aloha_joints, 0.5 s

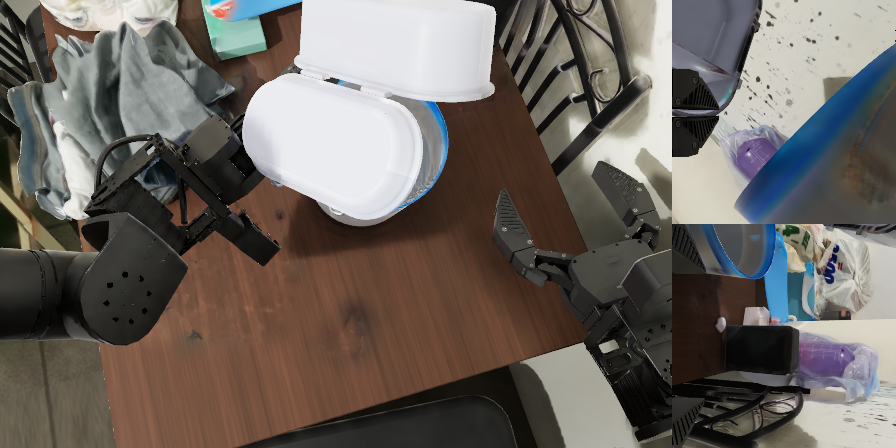R joints 49 -9 -6 -147 -10 17 3, 376 -243 141, 96 11 -27, 11 -99 0, 108. L joints 78 144 32 -115 -41 58 35, 496 -26 236, 50 -84 20, 71 27 -64, 5. Camera 159 29 777, 29 -5 -95, -18 -98 0
[1.366, 2.517, 0.551, -2.014, -0.717, 1.005, 0.612, 0.05, 0.863, -0.149, -0.108, -2.557, -0.171, 0.293, 0.045, 1.00]

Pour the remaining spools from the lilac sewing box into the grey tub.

[1.102, 2.289, 0.413, -2.241, -0.589, 0.591, 0.558, 0.00, 0.863, -0.149, -0.108, -2.557, -0.171, 0.293, 0.045, 1.00]
